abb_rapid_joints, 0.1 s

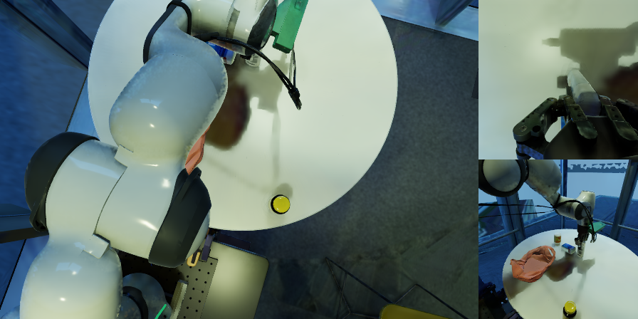R joints -12 48 6 -81 -6 129 -91, 728 -95 84, 1 -1 -100, -100 3 -1, 32. Camera 315 -186 921, 14 4 -99, 30 -95 0
MoveAbsJ [-11.9,47.9,6.1,-80.9,-5.8,128.6,-91.3], vmax, fine, tool0;
g_MoveTo 32.0;

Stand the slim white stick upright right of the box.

MoveAbsJ [-12.3,50.1,6.6,-78.8,-5.6,127.6,-93.1], vmax, fine, tool0;
g_MoveTo 12.2;
